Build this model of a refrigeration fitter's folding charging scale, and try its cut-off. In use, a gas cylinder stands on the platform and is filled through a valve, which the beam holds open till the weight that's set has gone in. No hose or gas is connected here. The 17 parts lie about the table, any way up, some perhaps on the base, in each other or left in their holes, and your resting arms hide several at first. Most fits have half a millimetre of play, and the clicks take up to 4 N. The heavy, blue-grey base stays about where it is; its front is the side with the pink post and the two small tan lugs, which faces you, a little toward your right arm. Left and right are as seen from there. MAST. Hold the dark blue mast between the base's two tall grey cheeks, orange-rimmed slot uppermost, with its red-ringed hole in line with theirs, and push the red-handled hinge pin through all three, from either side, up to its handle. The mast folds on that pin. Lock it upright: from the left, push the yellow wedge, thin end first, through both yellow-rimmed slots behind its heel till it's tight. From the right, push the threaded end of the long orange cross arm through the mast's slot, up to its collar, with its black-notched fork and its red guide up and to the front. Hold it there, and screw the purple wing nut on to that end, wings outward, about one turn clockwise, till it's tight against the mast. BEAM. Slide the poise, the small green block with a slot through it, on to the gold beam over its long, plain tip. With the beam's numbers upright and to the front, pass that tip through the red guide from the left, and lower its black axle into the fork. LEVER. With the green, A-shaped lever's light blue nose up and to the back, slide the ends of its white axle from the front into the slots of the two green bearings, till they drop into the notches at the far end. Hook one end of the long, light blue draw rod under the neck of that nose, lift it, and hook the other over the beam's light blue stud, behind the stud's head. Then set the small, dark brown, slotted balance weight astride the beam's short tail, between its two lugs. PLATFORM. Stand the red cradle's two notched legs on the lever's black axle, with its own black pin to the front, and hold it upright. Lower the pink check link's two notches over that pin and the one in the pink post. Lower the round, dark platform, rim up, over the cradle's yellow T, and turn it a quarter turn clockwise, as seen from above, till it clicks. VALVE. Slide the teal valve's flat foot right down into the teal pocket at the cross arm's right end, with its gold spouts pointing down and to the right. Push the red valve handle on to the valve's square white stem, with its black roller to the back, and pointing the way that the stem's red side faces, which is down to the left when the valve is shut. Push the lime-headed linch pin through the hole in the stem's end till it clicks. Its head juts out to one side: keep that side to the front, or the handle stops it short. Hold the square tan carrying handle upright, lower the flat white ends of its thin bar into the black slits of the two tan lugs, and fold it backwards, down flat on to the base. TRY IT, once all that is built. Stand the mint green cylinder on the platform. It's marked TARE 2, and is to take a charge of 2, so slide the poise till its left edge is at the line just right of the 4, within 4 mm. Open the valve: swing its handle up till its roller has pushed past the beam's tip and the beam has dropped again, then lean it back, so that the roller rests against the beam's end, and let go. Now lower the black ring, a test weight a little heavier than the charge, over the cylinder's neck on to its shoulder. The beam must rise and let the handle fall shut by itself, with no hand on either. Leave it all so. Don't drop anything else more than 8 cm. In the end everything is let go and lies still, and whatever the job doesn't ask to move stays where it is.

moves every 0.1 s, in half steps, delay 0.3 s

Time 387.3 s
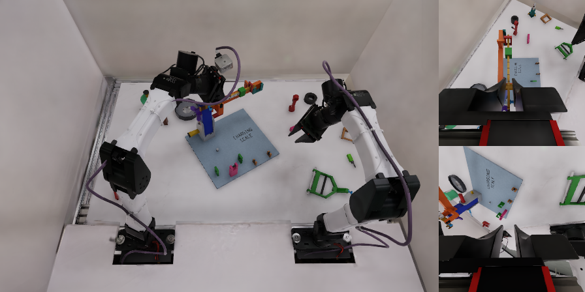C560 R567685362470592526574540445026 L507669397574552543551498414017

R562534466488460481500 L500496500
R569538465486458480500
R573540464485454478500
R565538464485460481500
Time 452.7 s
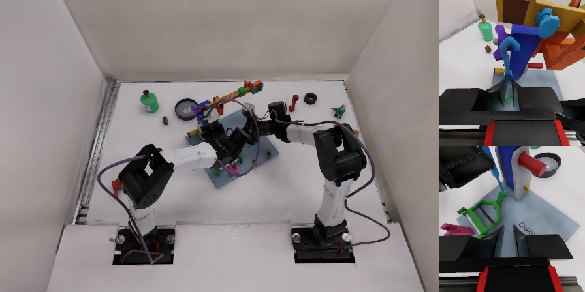C560 R520721386409538513519513597020 L490703386454525585586489550014

L506494503
L506496503
L506496503
L506496503
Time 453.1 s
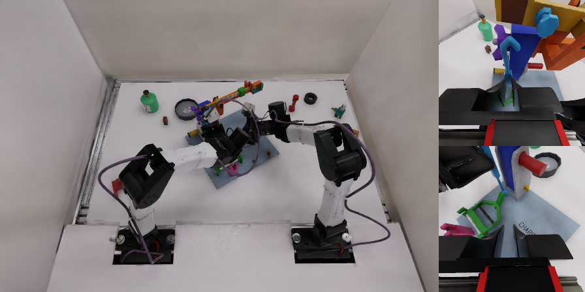C560 R520721386409538513519513597020 L490703386454524585586489550013

L506494503
L506494503
L506494503
L504496502
L503498500
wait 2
L499494499499500501490
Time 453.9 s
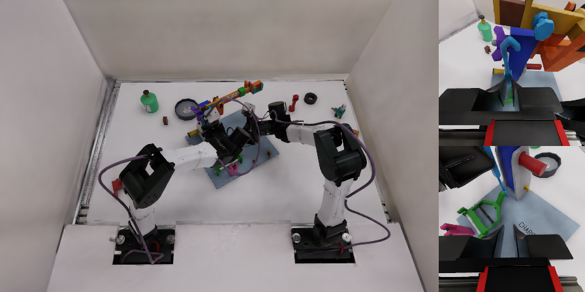C560 R520721386409538513519513597020 L491703387454524585586488550013

L497490497498502504490
L497488497
L496488496
L495486494497500503490
L495482494
L495480494
